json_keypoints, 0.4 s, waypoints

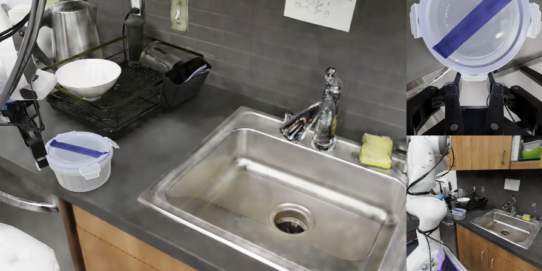R 342 358 219, 10 -4 -99, -38 -93 0, 41. Camera -92 -394 818, 67 48 -56, 59 -81 0
{"arm": {"points": [330.3, 362.7, 338.3, 353.3, 386.3, 219.0, 330.2, 329.9, 219.0]}}

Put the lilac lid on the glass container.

{"arm": {"points": [332.7, 367.6, 321.7, 347.3, 373.2, 202.2, 339.1, 353.3, 202.2]}}
